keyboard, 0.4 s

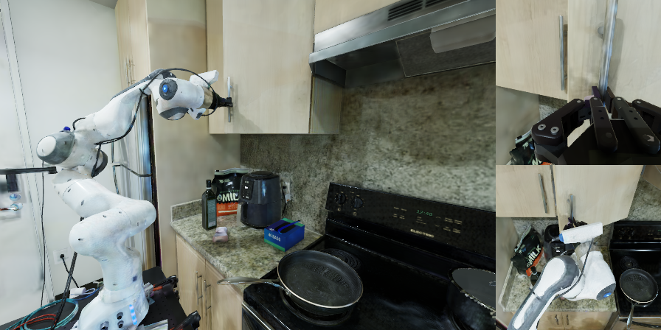R -88 -142 958, 50 0 87, 87 -2 -50, 13. Camera 576, 0 15 99, 100 -1 0

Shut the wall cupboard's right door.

> d26 w52 e3 x13
